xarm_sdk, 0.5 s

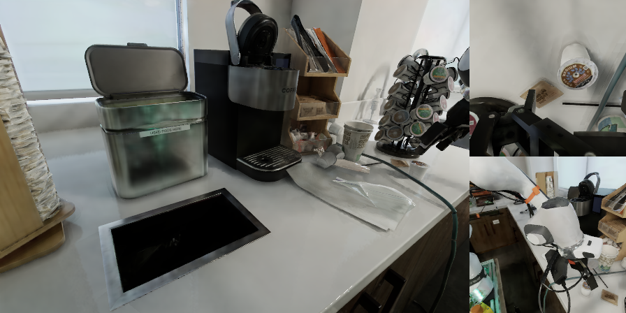R 449 -323 89, 33 -12 -94, 24 97 -4, 88. Camera 276 484 329, 74 -53 -42, -56 -82 4
arm.set_servo_cartesian([448.9, -323.1, 89.3, -177.5, 20.1, 167.0])
arm.set_gripper_position(850)

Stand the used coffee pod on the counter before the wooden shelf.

arm.set_servo_cartesian([435.4, -313.5, 136.2, -178.7, 19.4, 165.9])
